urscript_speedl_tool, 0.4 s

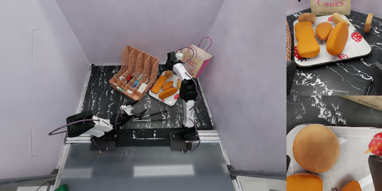R 274 818 776, 37 66 65, 86 1 -51, 90. L -21 759 369, 72 -24 65, 67 1 -74, 88. Camera 951, 0 86 51, 100 1 0

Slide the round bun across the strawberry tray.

speedl(in_tool([-0.002, -0.024, 0.029, 0.04, -0.01, -0.01]), a=5) # right
rq_move(1) # right
speedl(in_tool([0.000, 0.000, 0.000, 0.00, 0.00, 0.00]), a=5) # left
rq_move(6) # left
